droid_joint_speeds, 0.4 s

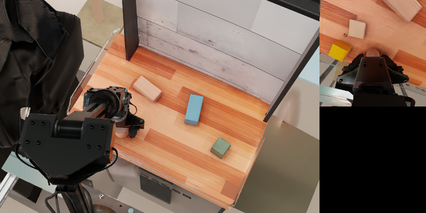R joints 20 10 48 3 33 -5, 212 67 24, -1 0 -100, 36 -93 0, 41. Camera -17 -130 887, 33 16 -93, 42 -91 0

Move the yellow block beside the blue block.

[0.06, -0.32, -0.07, -0.02, 0.40, 0.19, 0.23]
